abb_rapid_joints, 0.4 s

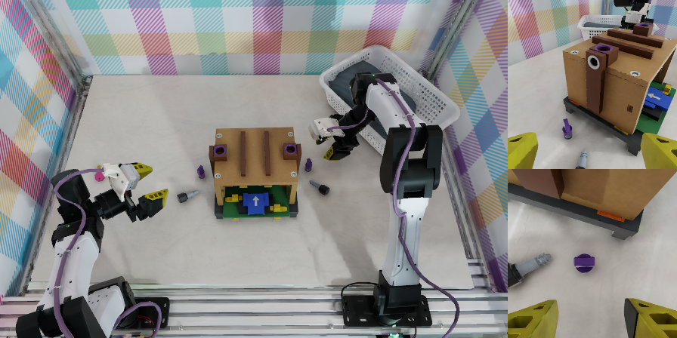R joints 3 130 110 -76 -33 -108, 412 -191 85, -13 54 -83, 94 32 6, 43. L joints 18 55 23 0 68 30, 260 226 189, 59 -78 -20, -80 -60 1, 69. Camera -159 -6 967, 50 1 -87, -1 -100 -1
T_ROB_R: MoveAbsJ [3.2,130.3,110.1,-76.2,-33.1,-108.3], vmax, fine, tool0;
T_ROB_R: g_MoveTo 43.2;
T_ROB_L: MoveAbsJ [18.0,54.7,22.7,-0.4,68.2,30.4], vmax, fine, tool0;
T_ROB_L: g_MoveTo 68.9;

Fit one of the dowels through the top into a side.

T_ROB_R: MoveAbsJ [2.7,132.5,110.2,-78.6,-37.6,-109.3], vmax, fine, tool0;
T_ROB_L: MoveAbsJ [18.0,54.2,23.1,-1.3,68.1,30.6], vmax, fine, tool0;
T_ROB_L: g_MoveTo 69.3;
